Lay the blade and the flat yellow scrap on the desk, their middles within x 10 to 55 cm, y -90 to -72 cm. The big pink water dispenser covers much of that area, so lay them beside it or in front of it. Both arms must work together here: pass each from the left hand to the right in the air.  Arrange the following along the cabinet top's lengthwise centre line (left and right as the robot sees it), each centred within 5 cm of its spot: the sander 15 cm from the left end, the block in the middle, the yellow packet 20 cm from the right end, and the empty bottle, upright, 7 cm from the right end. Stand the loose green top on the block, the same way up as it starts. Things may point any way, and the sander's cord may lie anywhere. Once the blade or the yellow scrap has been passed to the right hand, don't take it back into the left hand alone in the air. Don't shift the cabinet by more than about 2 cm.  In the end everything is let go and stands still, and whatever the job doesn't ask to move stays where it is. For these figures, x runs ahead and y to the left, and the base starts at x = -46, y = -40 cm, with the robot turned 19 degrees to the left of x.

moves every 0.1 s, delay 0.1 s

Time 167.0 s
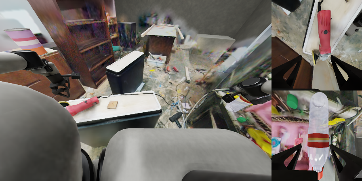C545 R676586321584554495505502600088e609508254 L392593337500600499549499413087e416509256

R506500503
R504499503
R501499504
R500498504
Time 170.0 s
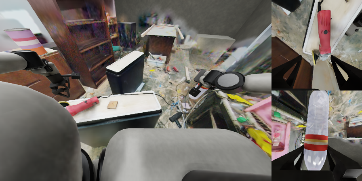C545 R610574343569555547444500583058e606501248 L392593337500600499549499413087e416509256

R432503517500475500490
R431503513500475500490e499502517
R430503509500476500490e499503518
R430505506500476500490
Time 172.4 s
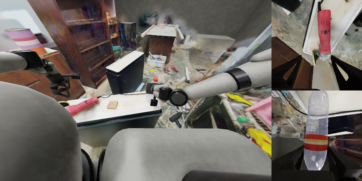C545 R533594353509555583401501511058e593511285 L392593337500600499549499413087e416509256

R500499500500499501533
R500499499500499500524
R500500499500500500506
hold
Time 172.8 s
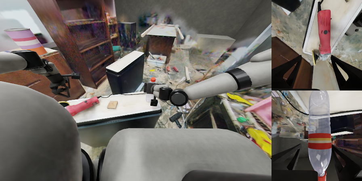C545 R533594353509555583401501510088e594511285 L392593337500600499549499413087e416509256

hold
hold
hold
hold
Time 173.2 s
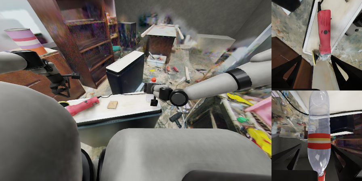C545 R533594353509555583401501510088e594511285 L392593337500600499549499413087e416509256

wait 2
R497496489
R494493477
R492491469
R494489472
R499490474501502500500
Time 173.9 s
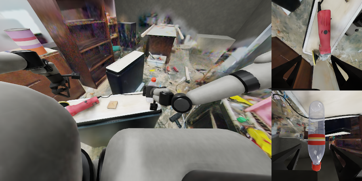C545 R530592344508555583400500510088e594510283 L392593337500600499549499413087e416509256

R502491474500503501500
R512492477499507503463e513500486
R522493479499511504463e517502482
R539498482497518506476
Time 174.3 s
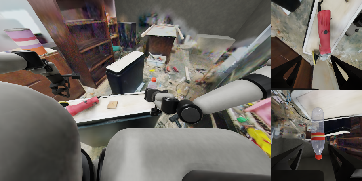C545 R532589334512555582401497516066e596508279 L392593337500600499549499413087e416509256

R548501484496521507500
R554500488496524509500
R558502487495525509500
R559503487495525510500
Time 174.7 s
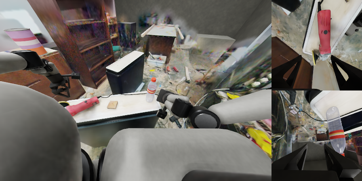C545 R550589328528561574411489543051e604509267 L392593337500600499549499413087e416509256

R558504487496525510500e519503450
R558504488496526510500
R557504488496525510500
R558506488495525510500
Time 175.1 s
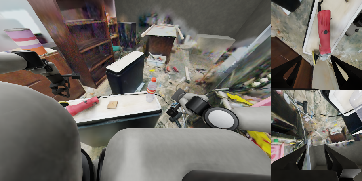C545 R573591323542570558433481572051e610509250 L392593337500600499549499413087e416509256

R557506489496525510500
R557507490496524510500
R559508489495525510500
R558507489495525510500
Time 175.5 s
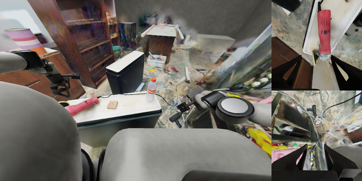C545 R592593319548578541460478589051e611508237 L392593337500600499549499413087e416509256

R556507489496524510500
R556508489496524509500
R556507490496524509500
R554507490496524510500
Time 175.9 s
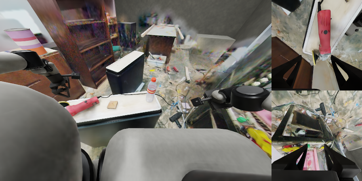C545 R618596314546587516501481598051e611507233 L392593337500600499549499413087e416509256

R554506490496524510500
R554506491496524510500
R552507492496523511500
R548509492496521511500
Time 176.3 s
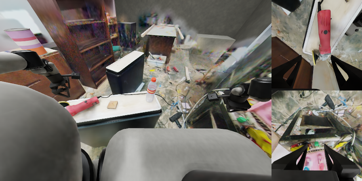C545 R641599310537593497537488592051e611506236 L392593337500600499549499413087e416509256

R545510491496520510500
R540513491496516508500
R534515492497512506500
R525518492498507505500
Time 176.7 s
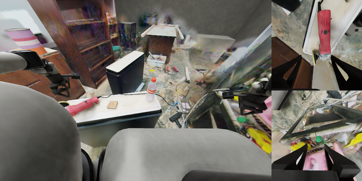C545 R661602306524596485561497579051e613509244 L392593337500600499549499413087e416509256

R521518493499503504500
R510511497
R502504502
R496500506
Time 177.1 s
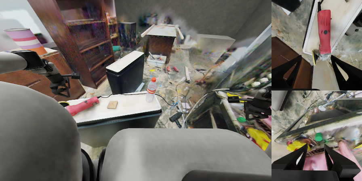C545 R669608301520596480566502575051e615512249 L392593337500600499549499413087e416509256

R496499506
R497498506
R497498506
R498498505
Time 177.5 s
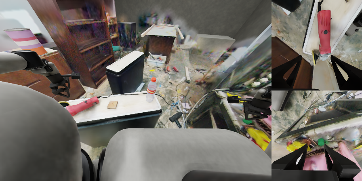C545 R668608302520596481565502576051e615512249 L392593337500600499549499413087e416509256

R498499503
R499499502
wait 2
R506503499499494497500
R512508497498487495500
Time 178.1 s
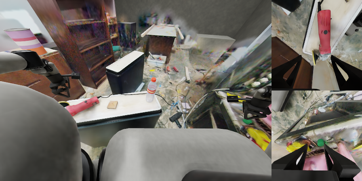C545 R668608303520596482564501577051e615512249 L392593337500600499549499413087e416509256

R517512493496484493500
R518515487494485493500
R519514488494485492500
R517513491496486493500
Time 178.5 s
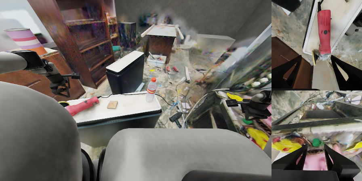C545 R673612303532594485546499589051e615513249 L392593337500600499549499413087e416509256

R511510492497492496500
R509509491497496498500
R509508494497496498500
R509509494498496498500
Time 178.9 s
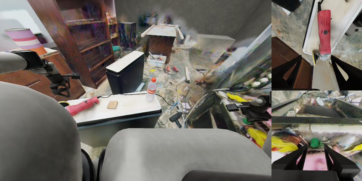C545 R677616302537592487535499594051e616515250 L392593337500600499549499413087e416509256

R506506495498498498500
R505505495
R505505495
R506507494
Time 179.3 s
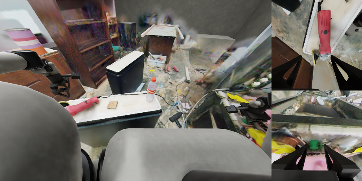C545 R678618301539591487533500595051e616516252 L392593337500600499549499413087e416509256

R507506494
R506506495
R504504497
R503501497
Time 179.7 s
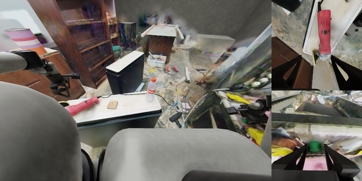C545 R680620300539591486533500594051e616518253 L392593337500600499549499413087e416509256

R502500498
R502499498500500499495
R502499497500500499495
R503499496499500499492
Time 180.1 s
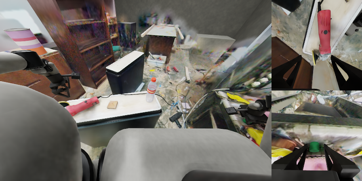C545 R680621300539591487533500595048e616518253 L392593337500600499549499413087e416509256

R502500497499500500492
R501500497499500500492
R501500497499500500492
R501499499500500500492
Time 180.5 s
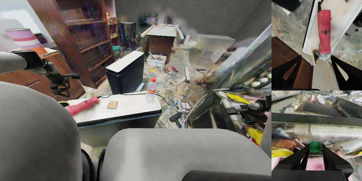C545 R680621300539591486533500595036e616518253 L392593337500600499549499413087e416509256

R501499499500500500492
R500499499500500500492
R501499499500500500492
R500499500500500500492
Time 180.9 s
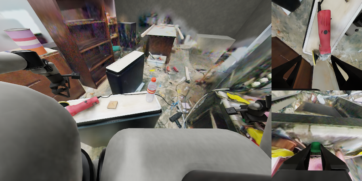C545 R680621300539591486532500595027e616518253 L392593337500600499549499413087e416509256

R500499500500500500492
R501499499500500500495
R500499500500500500495
R500499499500500500506
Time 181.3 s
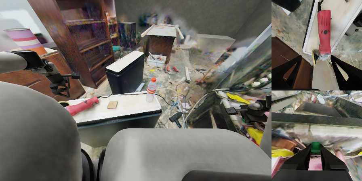C545 R680621300539591486532500595026e616518253 L392593337500600499549499413087e416509256

hold
hold
hold
hold
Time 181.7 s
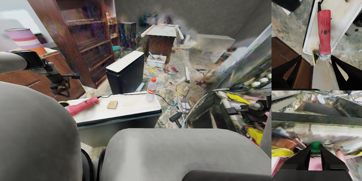C545 R680621300539591486533500595027e616518253 L392593337500600499549499413087e416509256

R494489503
R487479504
R475472509500497500500
R469471511500495499500
R456477513500492499500
